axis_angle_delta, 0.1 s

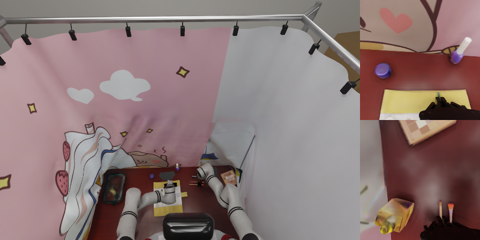R 449 -119 9, 19 -2 -98, -98 6 -19, 3. L 435 85 19, 49 3 -87, 8 -100 1, 3. Camera -56 33 1316, 64 -2 -77, -3 -100 0

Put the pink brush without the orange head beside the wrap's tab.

right position: 0.0 -0.1 0.0; rotation: 0.28 -0.74 0.61 0.1; gripper: 0.0
left position: -1.7 0.2 -0.4; rotation: 0.26 0.96 -0.03 1.1; gripper: 0.0
